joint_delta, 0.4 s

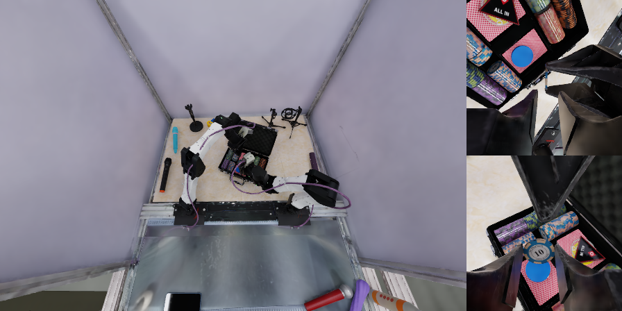R joints 62 79 25 44 27 2, 251 -8 143, 82 55 -17, 56 -83 2, 38. L joints -36 122 125 -82 29 13, 288 4 187, -18 -48 -86, -74 -50 44, 27. Camera -167 5 978, 49 3 -87, -1 -100 -4

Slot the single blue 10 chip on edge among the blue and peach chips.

R500500503507504503494 L499501496502499500499
